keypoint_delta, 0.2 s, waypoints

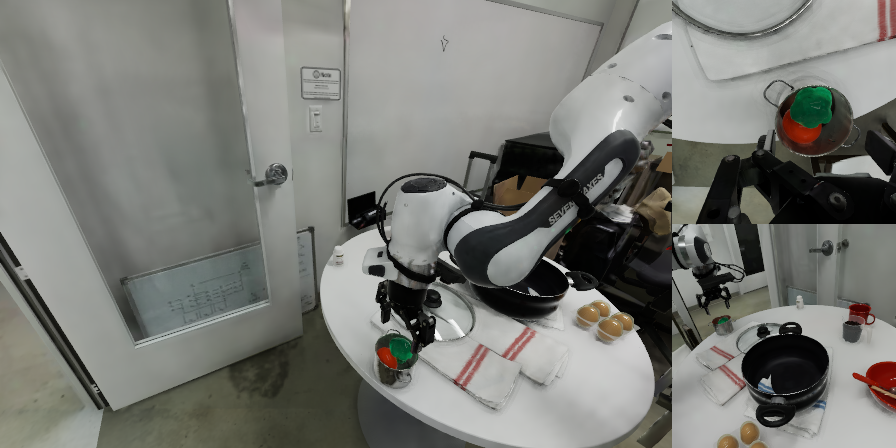R 139 475 405, 0 100 -1, 51 -1 -86, 84. Camera 582, 0 45 89, 100 -1 0

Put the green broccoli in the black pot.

R501510499505501471496501528
